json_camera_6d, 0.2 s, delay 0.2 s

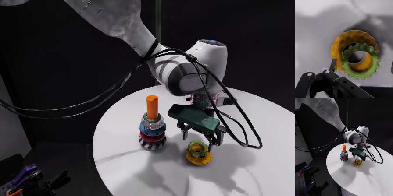R 168 160 630, 2 88 48, -76 -30 58, 89. Camera 489, -2 -88 -48
{"arm": {"position": [0.168, 0.160, 0.630], "rotation": [-0.649, 0.375, -0.662, -0.760, -0.301, 0.575], "gripper": 0.089}}

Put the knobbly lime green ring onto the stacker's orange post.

{"arm": {"position": [0.174, 0.168, 0.636], "rotation": [-0.644, 0.373, -0.667, -0.764, -0.293, 0.574], "gripper": 0.089}}
